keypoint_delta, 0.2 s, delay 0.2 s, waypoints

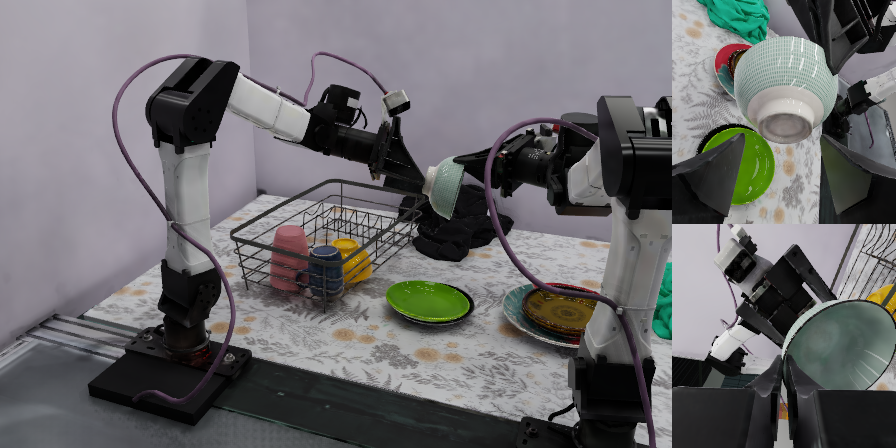R 213 295 996, -73 -3 68, 12 98 18, 4. L 147 342 1025, 95 17 -27, -14 -54 -83, 72. Camera 579, 0 38 92, 100 0 0

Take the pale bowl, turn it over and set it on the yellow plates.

R519506494499504499498495498 L461470518494567503469557511
